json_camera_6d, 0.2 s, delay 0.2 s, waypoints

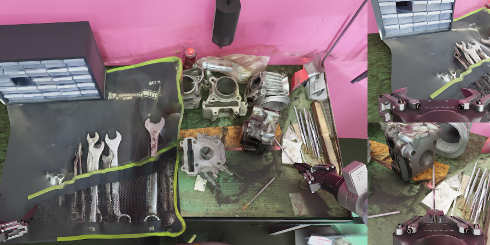R 325 123 930, -34 -21 91, 85 -49 21, 4. L -419 196 819, 23 -46 86, 96 24 -13, 103. Camera 918, 0 -39 -92
{"right": {"position": [0.325, 0.123, 0.930], "rotation": [-0.402, -0.847, -0.349, 0.848, -0.488, 0.206], "gripper": 0.004}, "left": {"position": [-0.419, 0.196, 0.819], "rotation": [0.148, -0.857, -0.493, 0.963, 0.239, -0.127], "gripper": 0.103}}

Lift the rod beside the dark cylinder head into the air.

{"right": {"position": [0.343, 0.124, 0.908], "rotation": [-0.401, -0.846, -0.351, 0.848, -0.488, 0.209], "gripper": 0.000}, "left": {"position": [-0.419, 0.196, 0.819], "rotation": [0.148, -0.857, -0.493, 0.963, 0.239, -0.127], "gripper": 0.103}}
